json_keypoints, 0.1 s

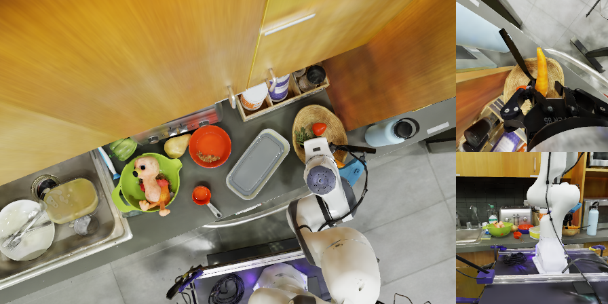R 378 -212 81, 15 -25 -96, -68 67 -28, 56. Camera 406 91 1446, 4 -1 -100, -22 -98 0
{"arm": {"points": [359.8, -181.9, 196.0, 403.8, -237.5, 92.0, 351.9, -186.4, 70.5]}}

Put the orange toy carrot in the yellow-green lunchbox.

{"arm": {"points": [366.4, -190.6, 182.6, 409.6, -245.7, 78.1, 358.1, -194.6, 57.1]}}
